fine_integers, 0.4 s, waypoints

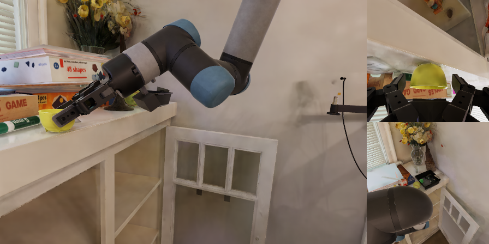R 666 -90 28, 74 35 -58, -43 90 0, 74. Camera 458 325 103, -2 -98 -18, -100 1 6
66629,-8997,2771,-4801,21450,2467,7379

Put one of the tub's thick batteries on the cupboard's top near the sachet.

64090,-10184,6686,-4751,21550,2435,7380
